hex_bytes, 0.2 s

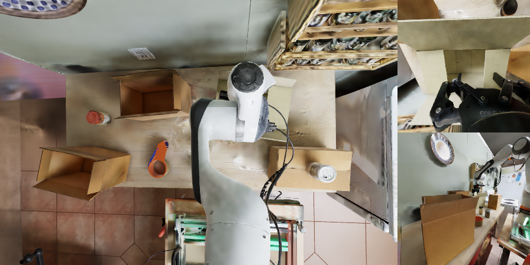R 24 869 112, -1 100 -2, -99 -1 17, 88. Camera 1062, -14 99 1, 99 14 0

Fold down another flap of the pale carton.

8007FC84C800800800009
